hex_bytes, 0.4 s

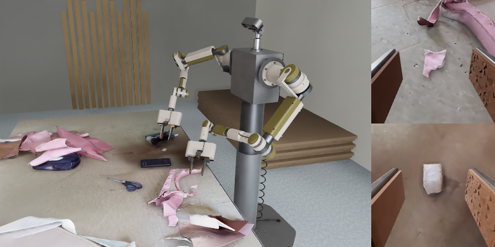R -126 804 1948, -19 86 -47, -93 0 37, 48. L 54 819 1530, -20 56 -80, -97 -1 23, 53. Camera 881, 0 34 94, 100 0 0

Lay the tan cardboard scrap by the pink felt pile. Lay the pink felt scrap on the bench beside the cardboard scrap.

7BF807AAC8337E37A96C77BF820A8C7DD7FD826645
